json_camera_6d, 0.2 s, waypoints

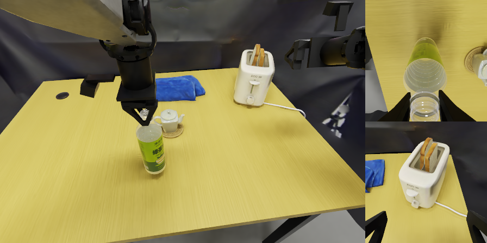R 336 -182 499, -7 -26 96, 100 -6 5, 89. L -86 -11 409, -1 72 69, -9 -69 72, 31. Base. Head -5 44. Camera 508, -1 -72 -69
{"right": {"position": [0.336, -0.182, 0.499], "rotation": [-0.046, -0.964, -0.261, 0.997, -0.062, 0.051], "gripper": 0.089}, "left": {"position": [-0.086, -0.011, 0.409], "rotation": [-0.996, 0.061, -0.072, -0.094, -0.688, 0.719], "gripper": 0.031}, "base": [0.000, 0.000, 0.000], "head": [-0.086, 0.768]}

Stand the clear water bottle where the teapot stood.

{"right": {"position": [0.336, -0.185, 0.497], "rotation": [-0.045, -0.963, -0.266, 0.997, -0.060, 0.051], "gripper": 0.089}, "left": {"position": [-0.101, -0.006, 0.405], "rotation": [-0.997, 0.054, -0.058, -0.079, -0.686, 0.723], "gripper": 0.027}, "base": [0.000, 0.000, 0.000], "head": [-0.086, 0.768]}
